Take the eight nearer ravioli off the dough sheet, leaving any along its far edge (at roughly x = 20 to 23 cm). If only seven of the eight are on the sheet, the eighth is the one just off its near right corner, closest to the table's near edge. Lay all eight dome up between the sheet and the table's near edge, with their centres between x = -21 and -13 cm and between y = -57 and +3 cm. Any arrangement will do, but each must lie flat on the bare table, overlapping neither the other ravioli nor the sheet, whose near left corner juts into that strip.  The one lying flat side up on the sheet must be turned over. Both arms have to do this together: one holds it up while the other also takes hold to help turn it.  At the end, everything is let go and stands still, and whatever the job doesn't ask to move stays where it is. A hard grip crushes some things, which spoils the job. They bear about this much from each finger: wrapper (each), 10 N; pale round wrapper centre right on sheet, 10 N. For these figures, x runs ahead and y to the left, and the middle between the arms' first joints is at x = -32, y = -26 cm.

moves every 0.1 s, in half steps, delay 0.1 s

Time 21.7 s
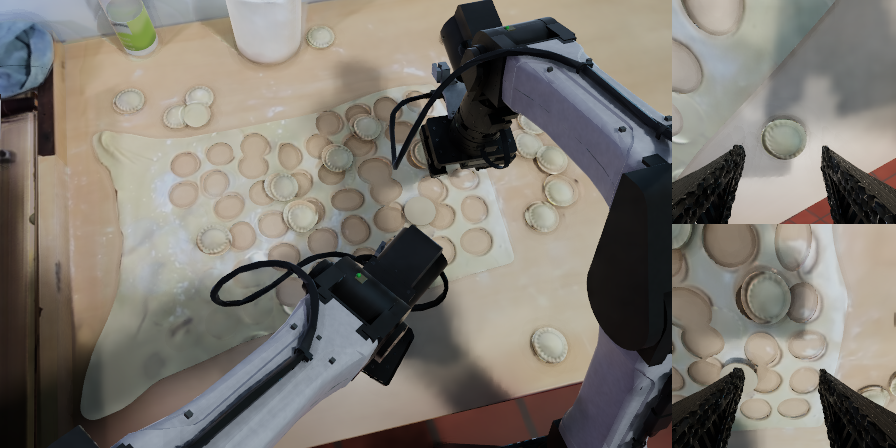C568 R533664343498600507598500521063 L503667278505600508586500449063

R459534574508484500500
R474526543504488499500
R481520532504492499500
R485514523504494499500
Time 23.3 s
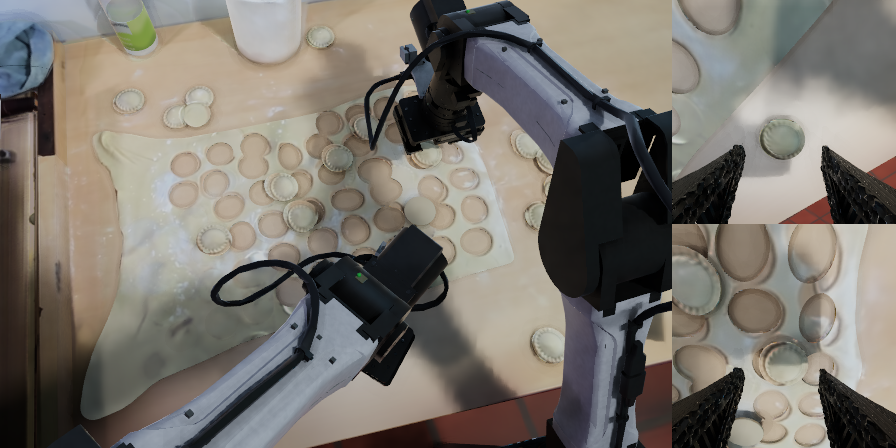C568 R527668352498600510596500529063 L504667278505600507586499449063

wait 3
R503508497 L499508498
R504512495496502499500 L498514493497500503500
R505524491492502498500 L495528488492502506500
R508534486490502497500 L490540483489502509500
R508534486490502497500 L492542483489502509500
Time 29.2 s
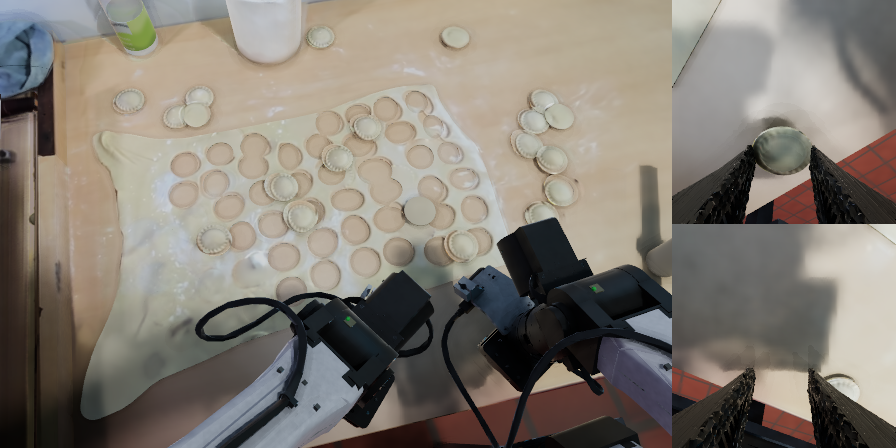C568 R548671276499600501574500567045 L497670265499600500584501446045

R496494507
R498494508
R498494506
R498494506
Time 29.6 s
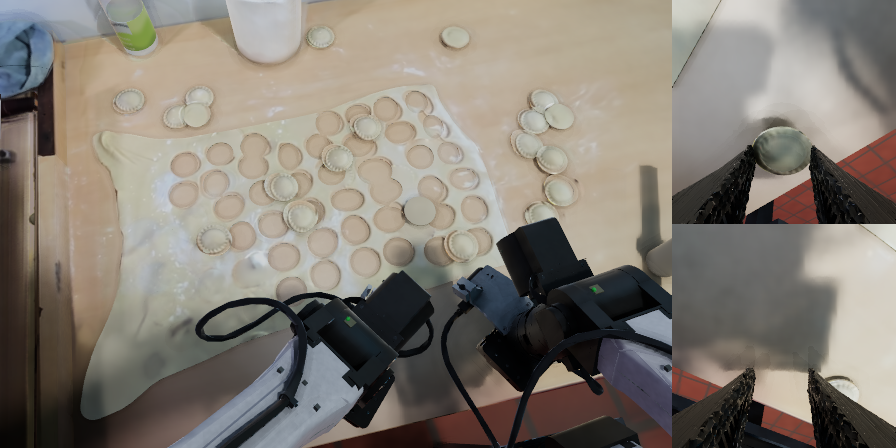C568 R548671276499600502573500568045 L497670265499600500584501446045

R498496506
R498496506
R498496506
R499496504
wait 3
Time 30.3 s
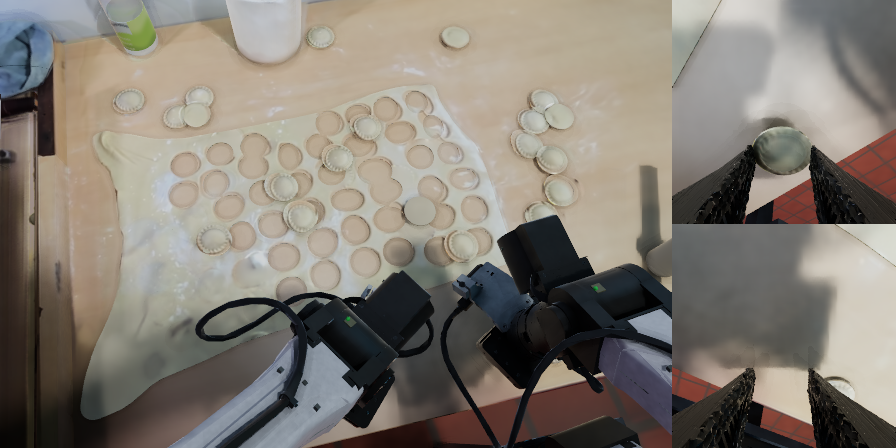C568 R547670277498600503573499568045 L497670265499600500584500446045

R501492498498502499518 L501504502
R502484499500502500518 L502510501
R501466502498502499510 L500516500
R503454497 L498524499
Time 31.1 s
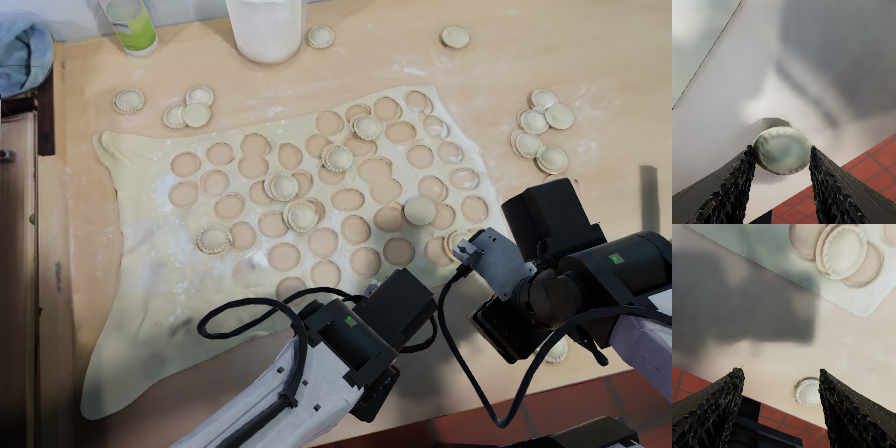C568 R544659288496600508577498564063 L499670267503600503584499445047

R479526613494554500500 L482520483492500508506
R476532630502558501500 L481506480492500508500
R482534624506554502500 L478480490492498508511
R488536611508550502500 L478454498492496508511
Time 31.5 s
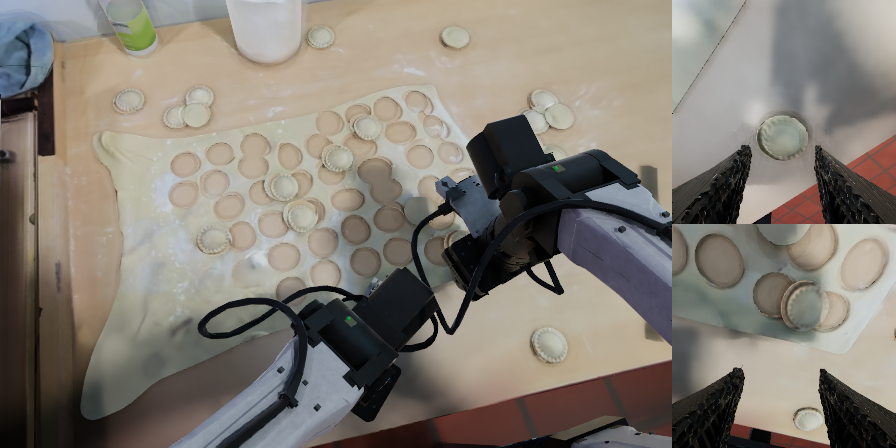C568 R538663306497600505589500546063 L499669267503600503584500445058

R498532574506538500500 L472438532494490507506
R506528545502528499500 L463436558496484505500
R513520522501518498500 L448462591496476505500
R515516514501514496500 L440492610494474507500
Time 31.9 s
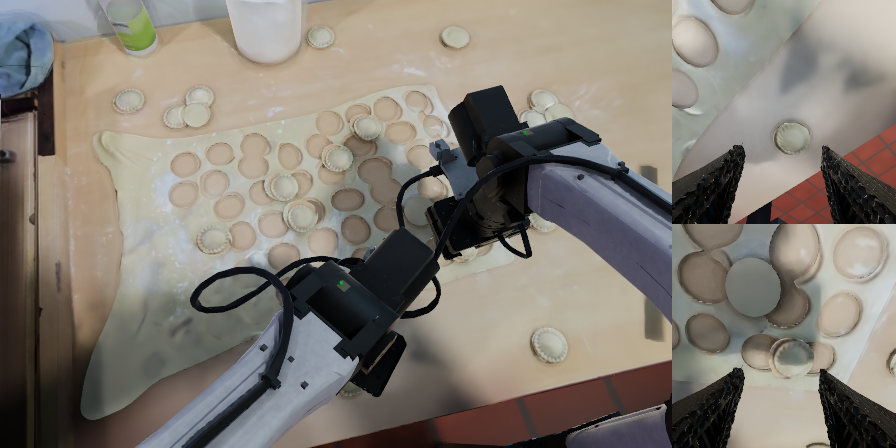C568 R535666314496600508594501535063 L499657279506599509589499454063

R516514511499512496500 L438522626492472508500
R516514509499510496500 L439534639492470508500
R517514507497508495500 L444540640493472504500
R517514507497508495500 L449542637495474503500
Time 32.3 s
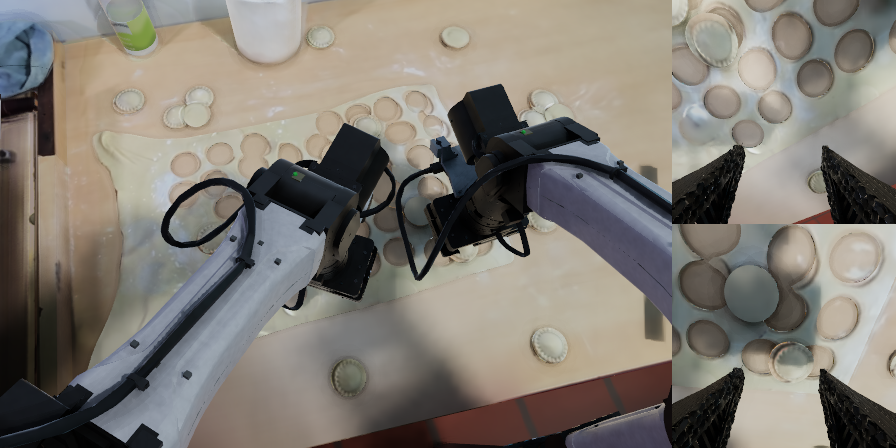C568 R535666315496600508594501533063 L491657306505599512596498473063

R515512504497506495500 L454552612493478502500
R512508503499504496500 L458558590491480504500
R508502502 L467558551489486503500
R506502502 L476554527488490505500
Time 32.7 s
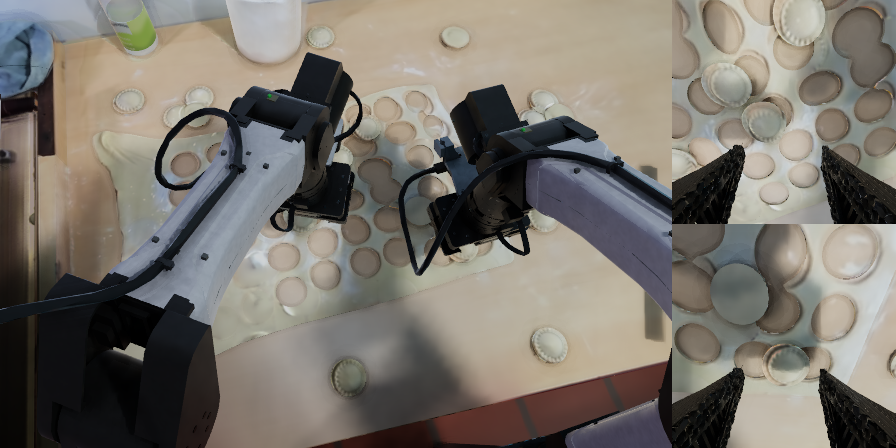C568 R537668315498600507595500530063 L487661326505599516599498484063

R504502501 L481546501488492505500
L485536496489494503500
L485534494489496503500
L485534494489496503500
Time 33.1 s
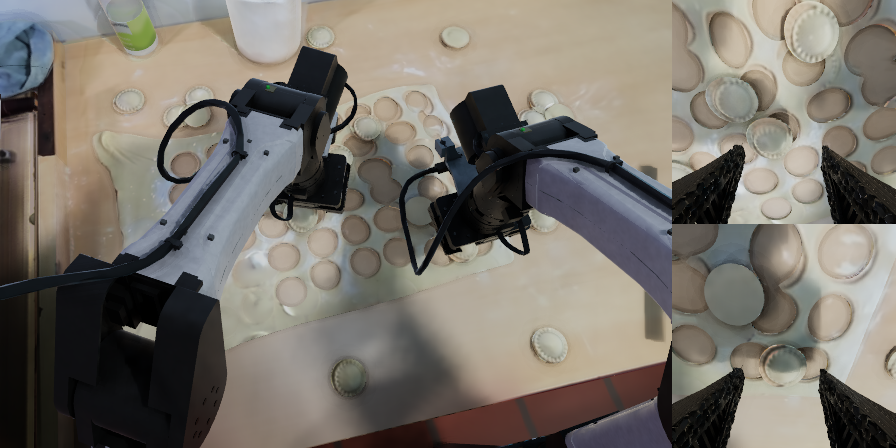C568 R537668315499600507595499530063 L486662327505599516599498485063

L485534494488496505500
L484536491488496505500
L484532489489498503500
L487520488493498504500
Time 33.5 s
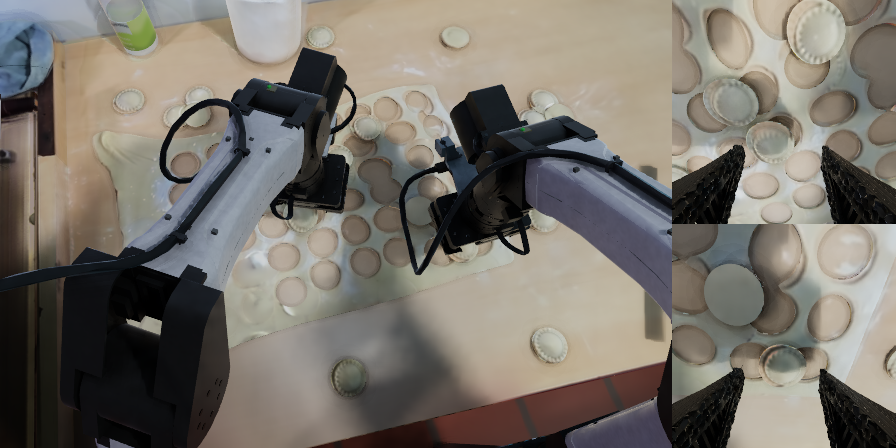C568 R537668315499600507595499530063 L485666327504599513599498486063

L492508492
L498506491
L498506491
L500506494
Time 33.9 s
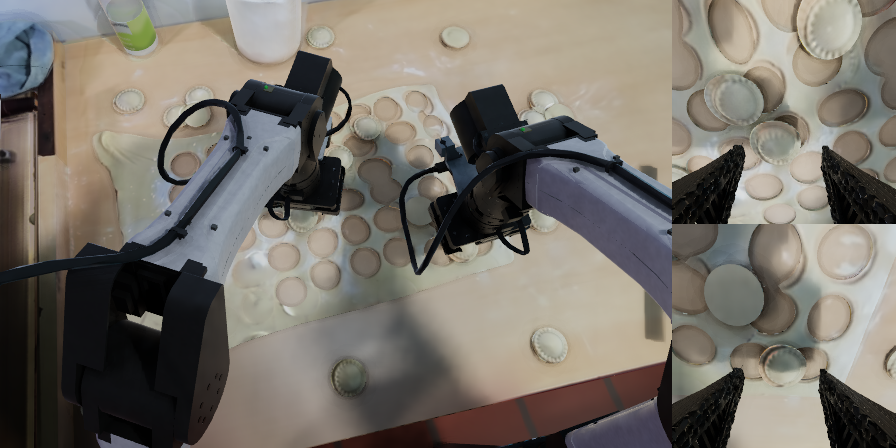C568 R537668315499600507595499530063 L484666327503599512599498487063

L500506494
L500504494
L499504496
hold
hold
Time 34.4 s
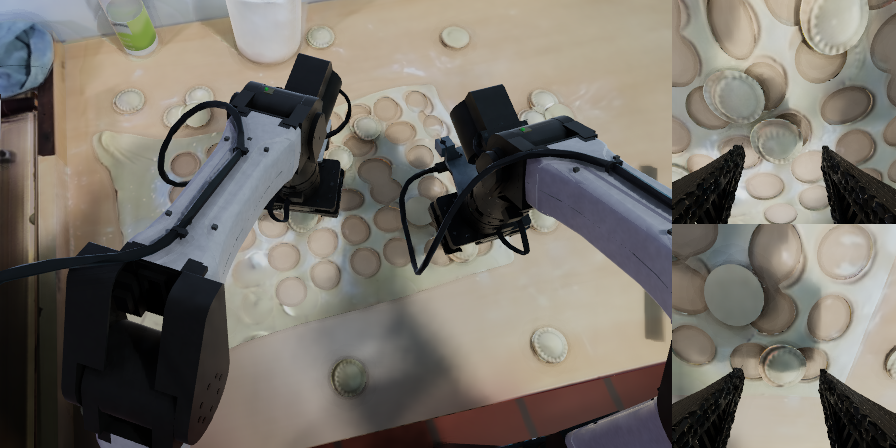C568 R537668315499600507595499530063 L484667326502599511599499487063

hold
R501506496498500499500 L499506498498500499500
R504512493496500499500 L497512495496500501500
R506526485490502497500 L494524490491500502500
R510536480487502496500 L493534488489500501500
R508540477485502496500 L494538486489500501500
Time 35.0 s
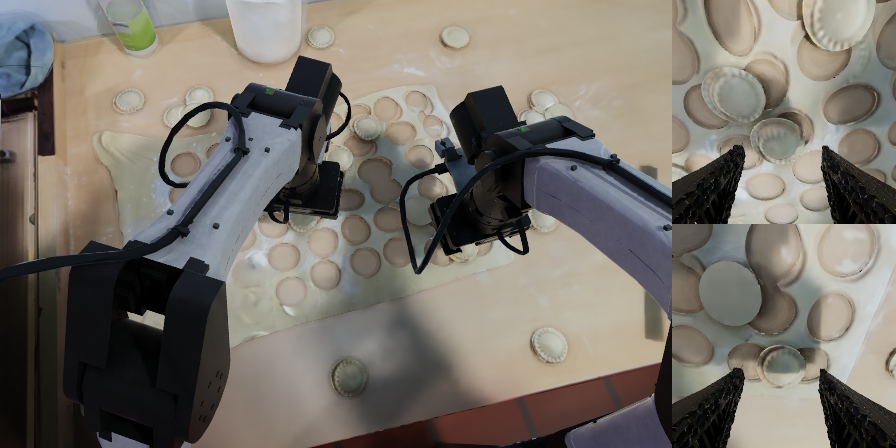C568 R538670315499600505595499530063 L484669325501600509599500487063

R508538479485502496500 L495536488491500502500
R505528481488500497500 L497524495494500500500
R505520483492500498500 L499514502
R504512487 L499508504
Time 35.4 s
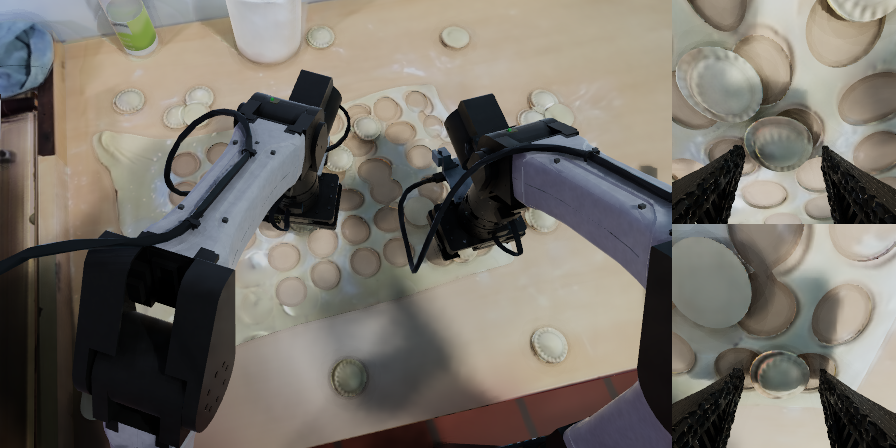C568 R538674314501600500596499530063 L483673323500600504599501487063

R504512487 L501506504
R504512485 L501506504
R504512485494500498500 L501506504
R505512483492500498500 L501506504
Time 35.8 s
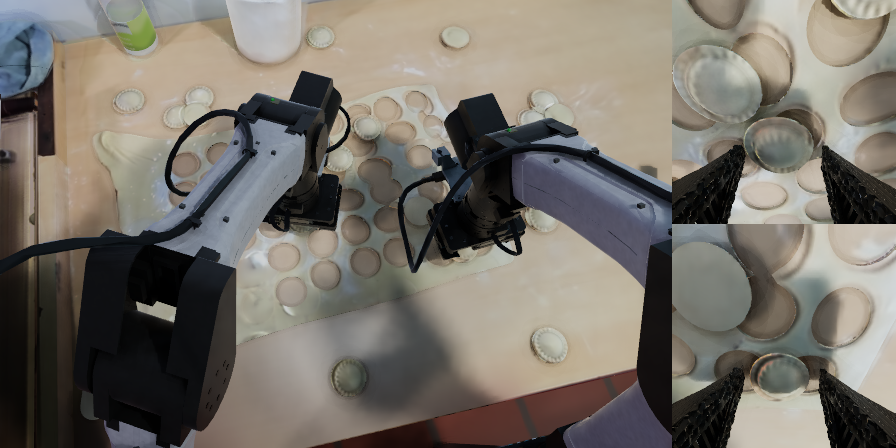C568 R538674314501600501596499530063 L483673323500600504599501487063

R505512483492500498500 L501506504
R505510483494500498500 L499504504
R504508485 L501504504
R504508485494500498481 L501504504500500500485
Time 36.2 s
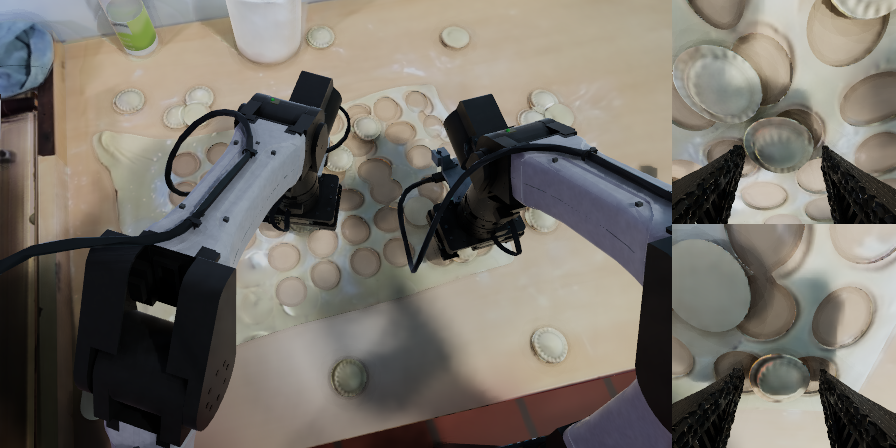C568 R538674314501600500596499530063 L483673323500600504599501487063

R504508485494500498481 L501504504500500500485
R504508485494500498490 L499504504500500500491
R504508487 L499504504
R504508487 L499504504
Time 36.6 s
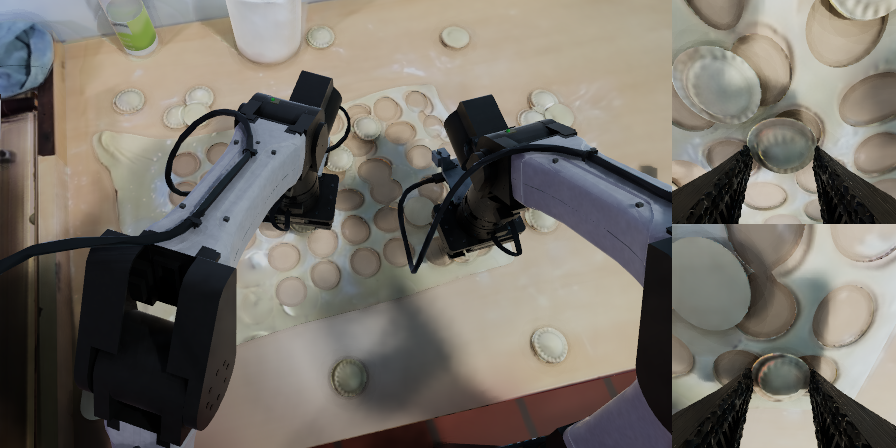C568 R538674314501600500596499530047 L483673323500600504599500487050

R504508487 L499504504
R504508487 L499504504
R504508487 L499504504
R504508487 L499504504
R504508487 L499504504
R504508487 L499504504
R504508487 L499504504
R504508487 L499504504
R504508487 L499504504
R504502487498500499500 L499498504
R504496487 L499494504502500499500
R503486488504500501500 L499482504505500497500
R503476488506500502500 L499472504507500498500
R503470488508500502500 L499468504507500498500
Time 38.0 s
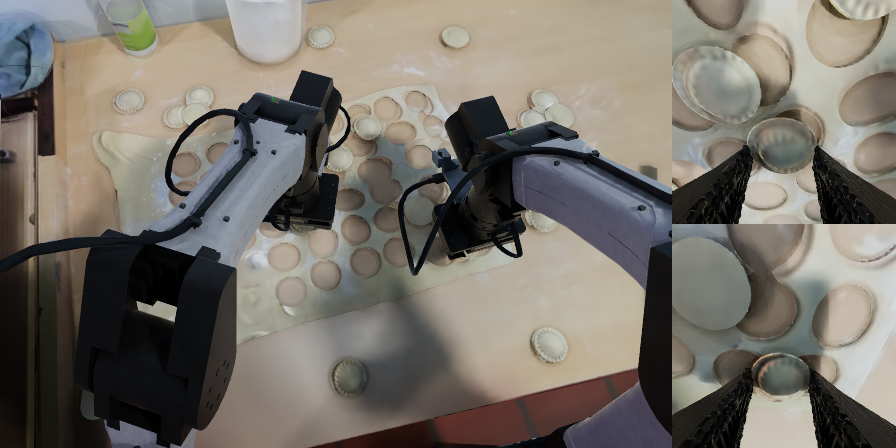C568 R538674313500600501596499530047 L483673323500600504599500487050

R502466494508500502500 L499462504509500496500
R500466500508500502500 L499462504509500496500
R498466506508500502500 L499464504509500496500
R498468506508500502500 L499462504509500496500
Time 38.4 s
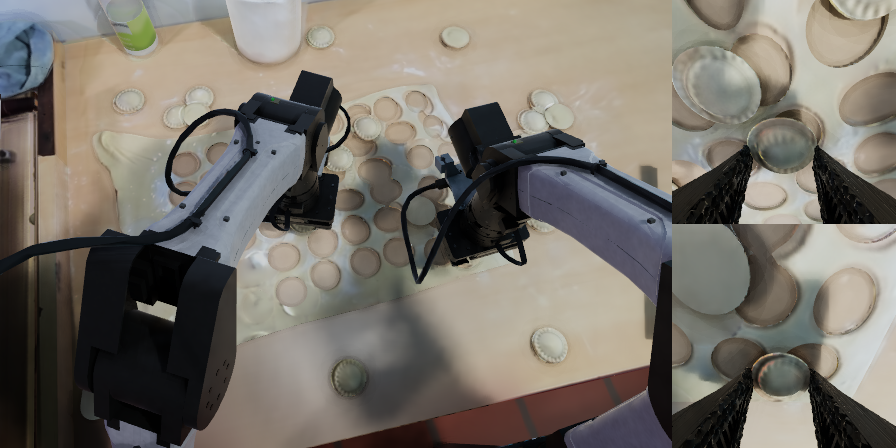C568 R539674312500600502596499530047 L483673323500600504599500487050

R499470504508500502500 L499464504509500496500
R498470506508500502500 L499462504509500496500
R498470506508500502500 L499462504509500496500
R498474506506500502500 L501464504509500496500
R498482506 L504466507509500496500
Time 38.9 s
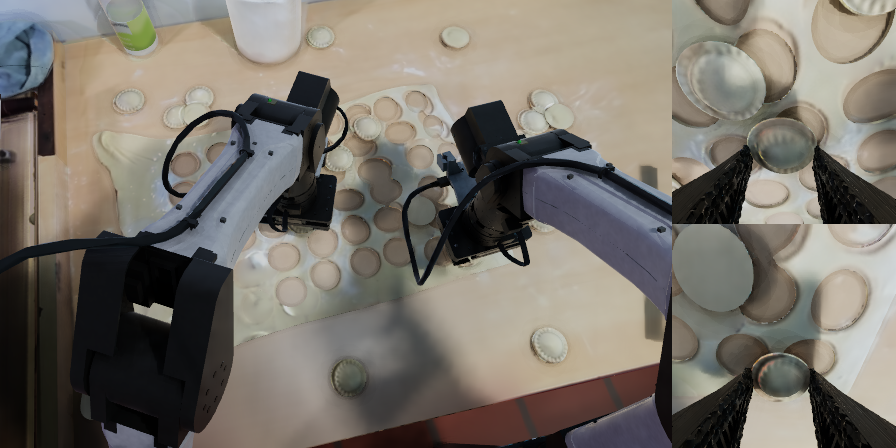C568 R539671312500600504596499530047 L482672323500600505599500488050

R498490506 L506474508507502498500
R498492508 L507488506
R497492512 L505498504
R497492512 L505500504
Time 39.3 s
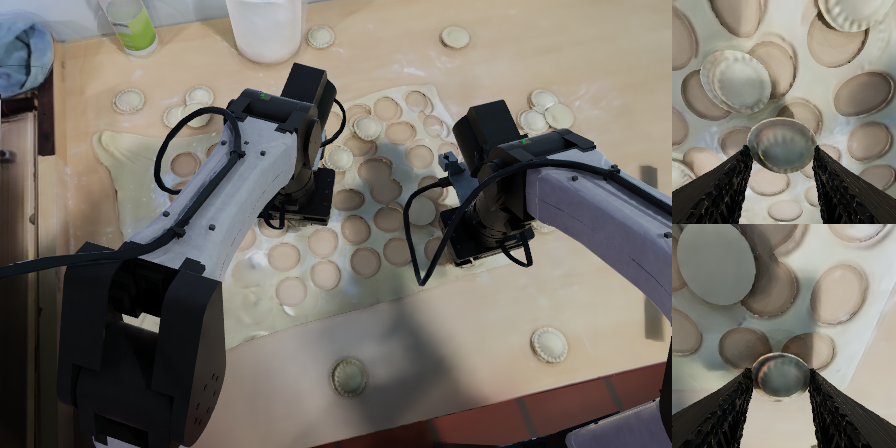C568 R539671311500600503596499530047 L482669323501600508599500488050

R497494510 L505500504
R499498504 L503500503
L503500503
L501500502
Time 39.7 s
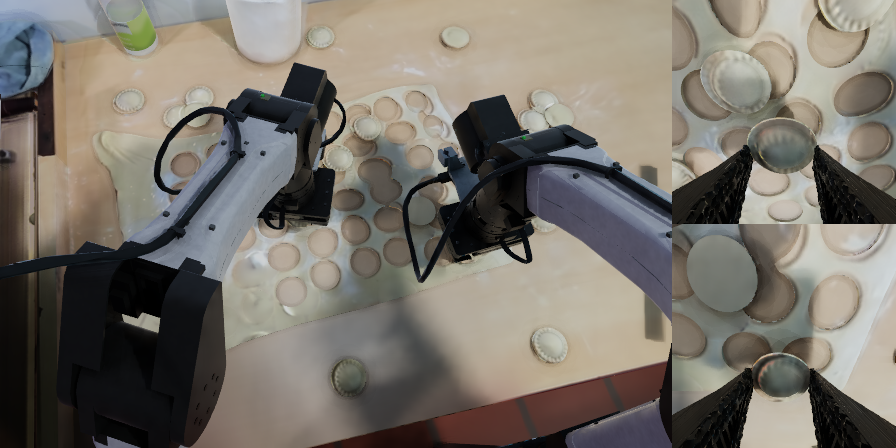C568 R539670312499600504596499530047 L482669323501600508599500488050

hold
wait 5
R504492487500494500500 L500496485
R506486471498490499500 L500488471
R515470431496476499500 L496472432498506501500
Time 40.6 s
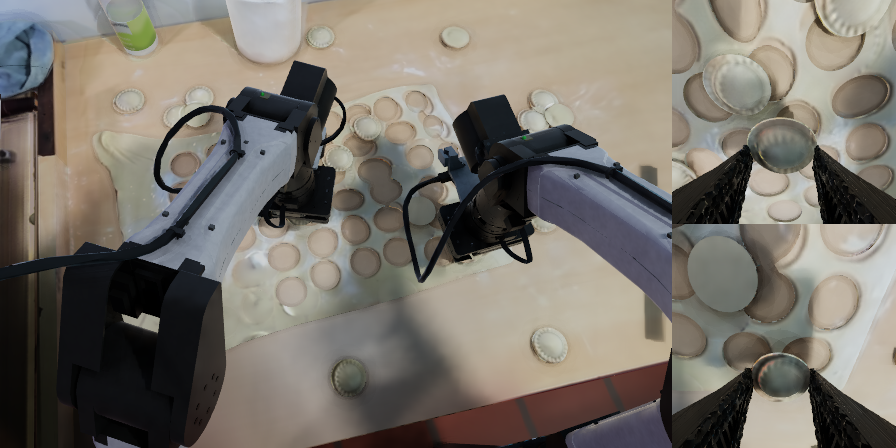C568 R539668312499600506595499530047 L482668324501600508599500488050

R526464393490464497500 L495456397498508501500
R534472356485452494500 L498446365500512500500
R536482340481444493500 L501446349502516499500
R533514343477444492500 L497474333500516500500
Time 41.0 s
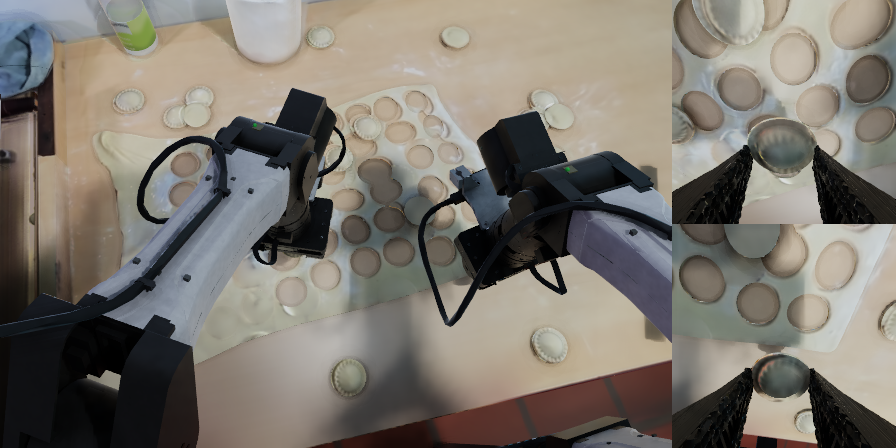C568 R543660297498600508589498546047 L481661304501600506599500483050

R530538355477446492500 L496500329500516500500
R520558389479456492500 L494528336498514501500
R512562420483466495500 L495542347498512501500
R504554455488478497500 L496548379500506500500
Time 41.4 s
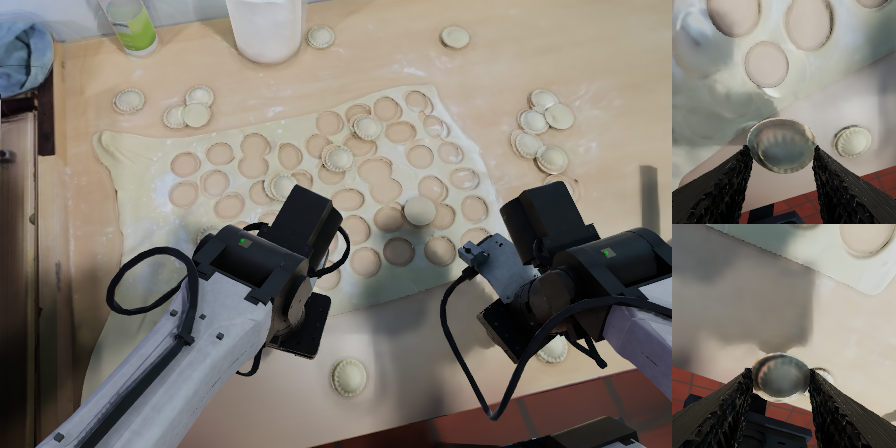C568 R548665279501600501578499562047 L480662274500600503596501471050

R498548477494484498500 L496550401502502499500
R493532494500488500500 L498542441
R492524500499490502500 L498534468
R494518500499492502500 L499522489502494499500
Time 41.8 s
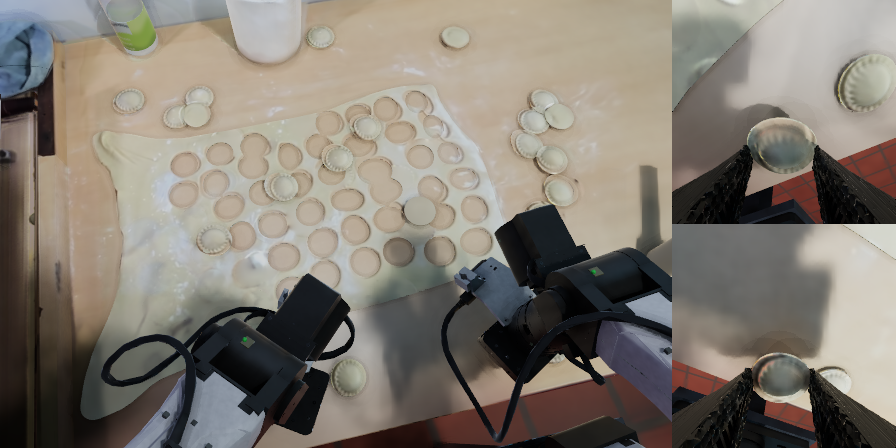C568 R548668277501600499576500565047 L480668262500600502594500467050

R495518496498492499500 L499516496502494499500
R495518495498494499500 L497512495
R495518495498494501500 L494512490
R497516495496494501500 L493512490
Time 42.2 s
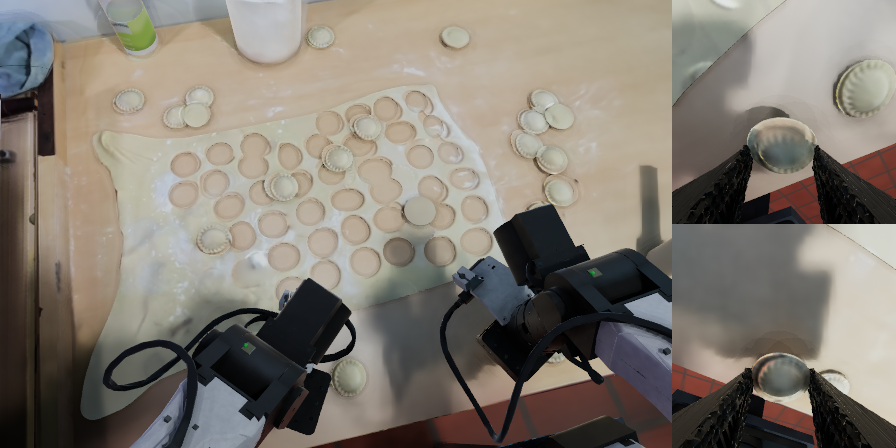C568 R548669277501600499575499566047 L481668263502600504595500468050

R497512495 L493512488
R497506497 L494510490
R497502497 L497504495
hold
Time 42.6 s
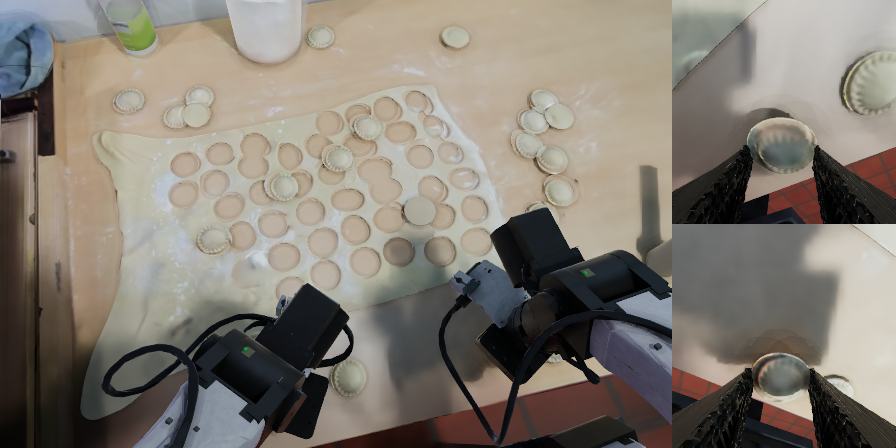C568 R548671277502600498574500568047 L480670261501600503595500470050

hold
hold
hold
hold
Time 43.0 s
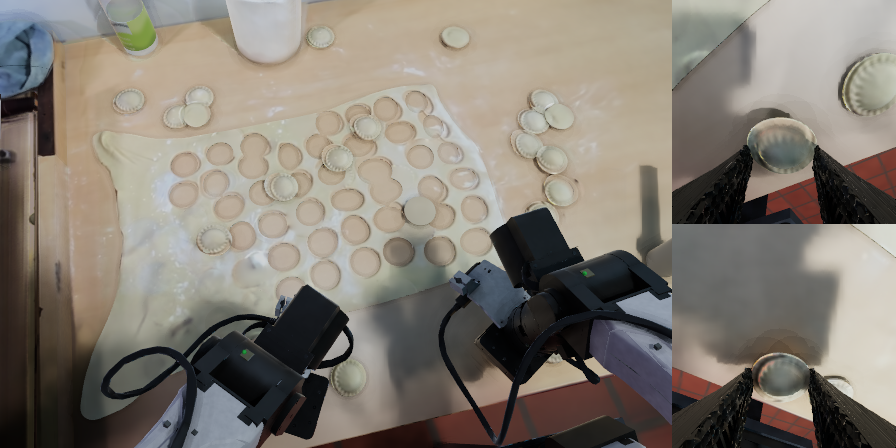C568 R548671277502600498574500568047 L480670261501600504595500470050

R499506498 L498506499
R499510498 L498510499
R501516498 L500516500
R499518502 L499520502
R497518503 L501520502
R496514505 L499520502
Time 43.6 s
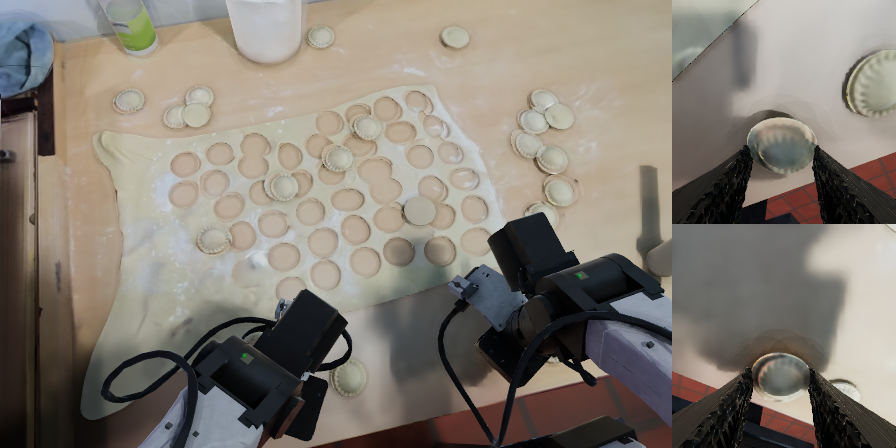C568 R548673276502600497573500568047 L480671261502600504595499470050

R496510505504502501509 L499516502499502502514
R496506505504502501509 L499514502497500503514
R499490504502502501506 L498500501497500503508
R499474504 L498486499
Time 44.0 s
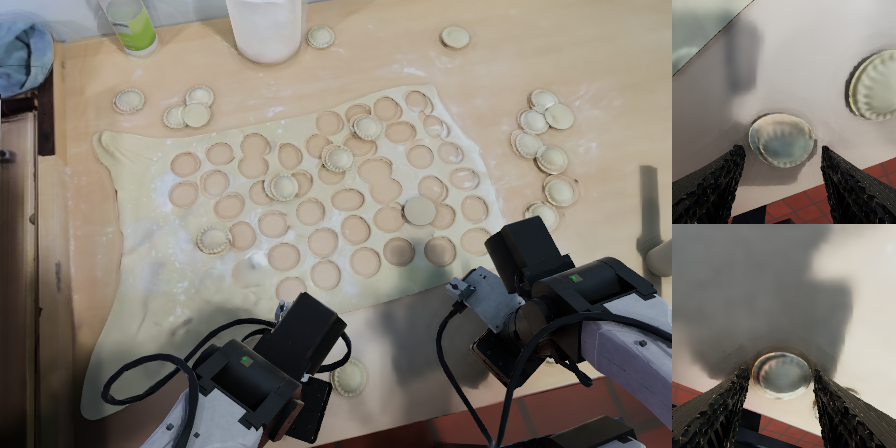C568 R548675276502600498573500568055 L480672261502600505595499470063

R495446509502504501508 L495458509
R492420514502504501508 L491432516
R475410537505506504500 L477420546499494502500
R464416548505508504500 L459424565499492502500
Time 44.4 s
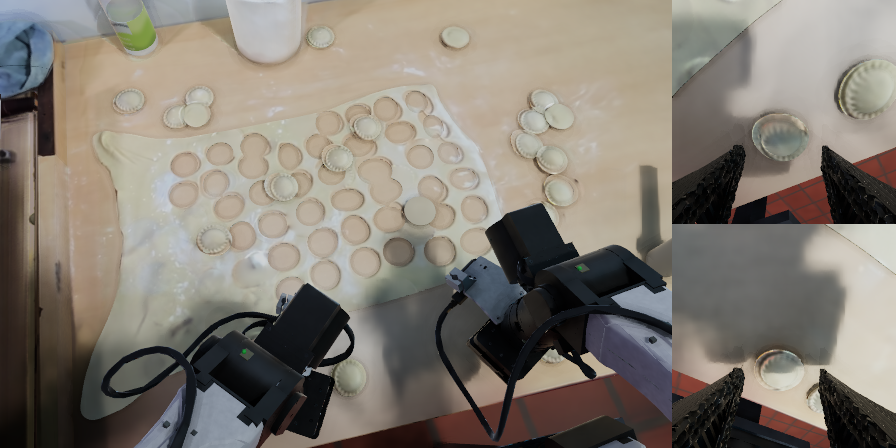C568 R546667280501600501572499569063 L481665265503600507596499471063

R443444569503512505500 L437452593495488505500
R430470588503514505500 L426476608492490506500
R410486614506518508500 L422500626490490506500
R394486643515522513500 L418506637493490504500
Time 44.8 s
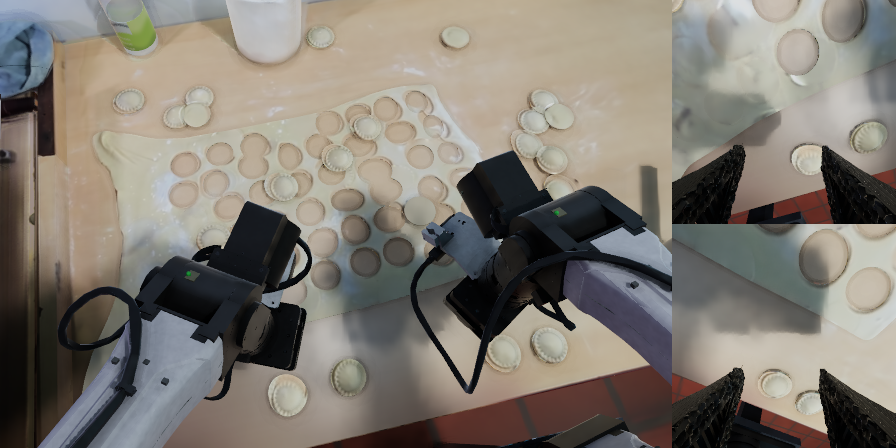C568 R536662292501600500573499568063 L470659284502600509599500485063

R378482670522524517500 L424512641496490501500
R373482681526524520500 L428520640496492501500
R374486679526524520500 L438530618496494501500
R378490672524522519500 L447534601496494499500
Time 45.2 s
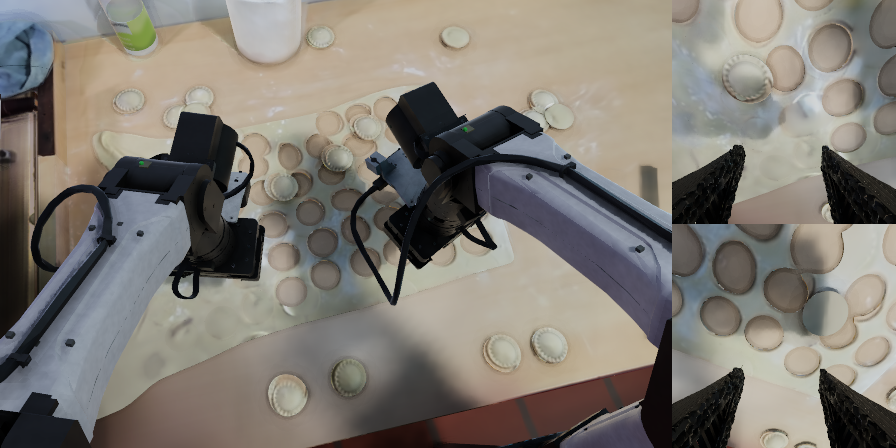C568 R517662318496600509578498562063 L458662308500600510600500496063

R386498657522522519500 L461532564
R395506645520520518500 L473528544
R415512620517518515500 L486520521
R430516603515516513500 L492514514
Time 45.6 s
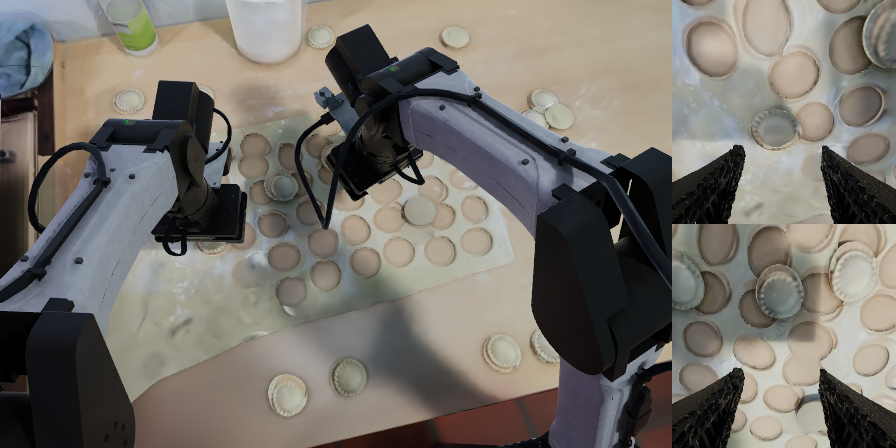C568 R501665340490598517582498557063 L453665316499600509600501499063

R452514574512514510500 L495512511
R466510555510510509500 L495510511
R480500536509508507500 L493510510
R484492529509508507500 L493510510
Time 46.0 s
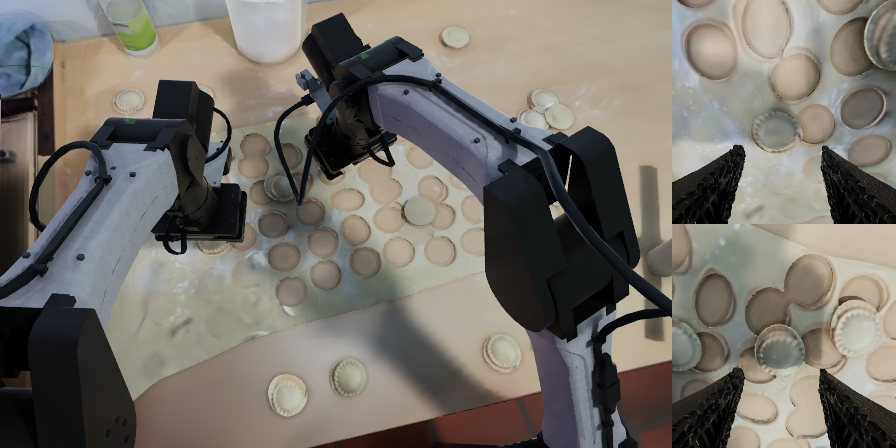C568 R496669347489598519584499555063 L453665316499600509600501498063

R486488527509508507500 L493510509
R486488527509506507500 L497506503
R487488525507506506500
R487488525507506506500
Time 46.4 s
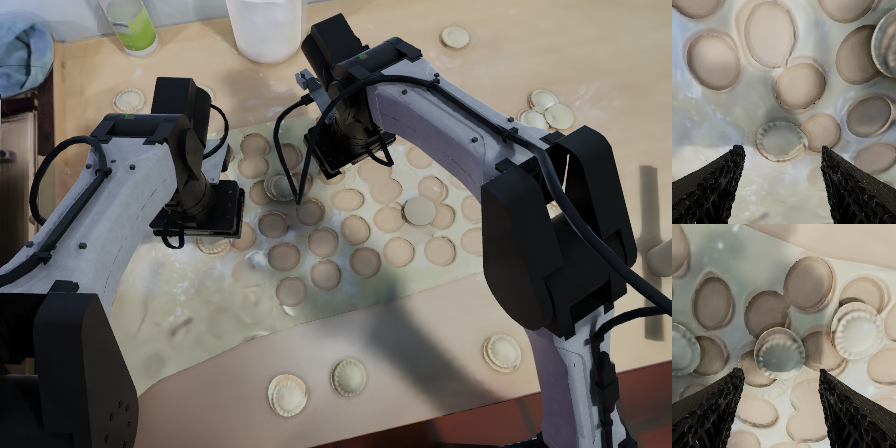C568 R495669347489597520584499554063 L452667318499600509600501497063

R488492522507504504500 L501500496
R494498513 L502500494
R498502506 L502502494
L501500496
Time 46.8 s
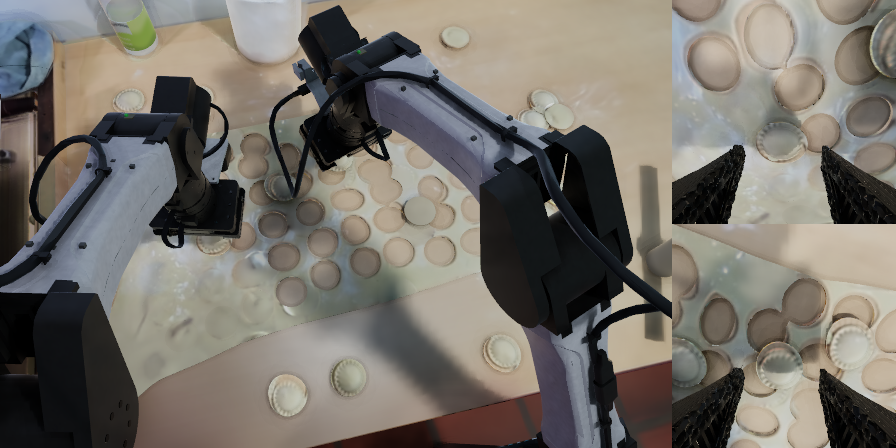C568 R494668350487596523585499552063 L452667318499600508600501496063

L501500496
hold
hold
hold
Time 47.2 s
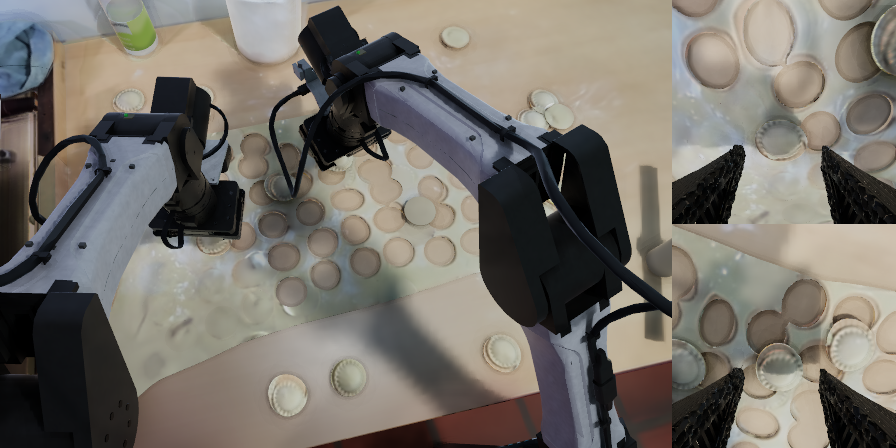C568 R494668350487596523585499552063 L452667317500600508600500496063

hold
R502506499499500498500 L501506496498498499500
R503512497 L500514494496498501500
R504522495495500496500 L499526489491498502500
R505532491493500496500 L497538482487498501500
R505536489491500493500 L497538482487498501500
R505532489493500494500 L497534482489498501500
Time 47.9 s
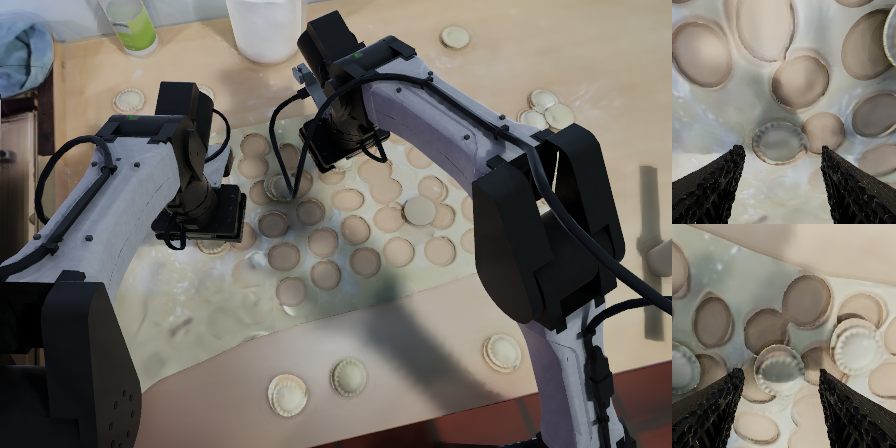C568 R494672350488597521585499552063 L452670316500600504600500496063

R505522491495500496500 L498526485491498502500
R506514493 L500520485494498500500
R505510495 L500518485494498500500
R505510495 L499514487
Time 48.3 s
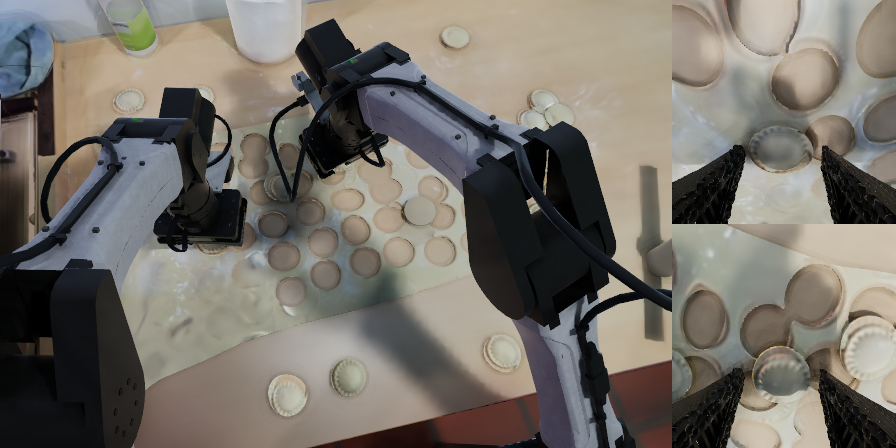C568 R494674349489597520585499552063 L452672316500600502600500497063

R508510494 L499514487
R508510494 L499514487
R506510493 L499512487
R506510493 L499512487
R508510494 L499510489
R508510494 L500508494
R506510493497500497479 L500508494498498501484
